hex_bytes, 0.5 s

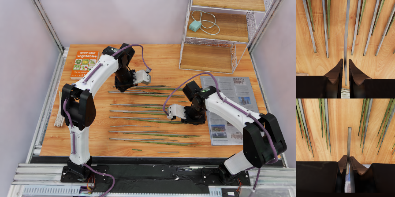R 202 896 390, -17 99 0, 1 1 100, 3. L -134 842 543, 18 98 2, 3 1 -100, 5. Camera 960, -2 86 50, 100 2 0

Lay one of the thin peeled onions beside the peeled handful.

5E88937AE71A825ABCFBB6B88A7803895827531FAF
